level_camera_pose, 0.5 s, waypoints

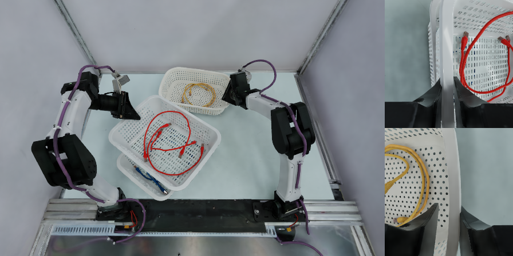R 155 791 642, -9 67 73, 91 35 -21, 25. L -235 662 452, 74 60 29, 65 -55 -52, 13. Camera 854, -2 86 51, 100 2 0
R539698411491567573591535479025 L441665363574560529565445448013

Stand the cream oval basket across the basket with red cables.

R539698411491567573591535479000 L440665363573561530566447447000
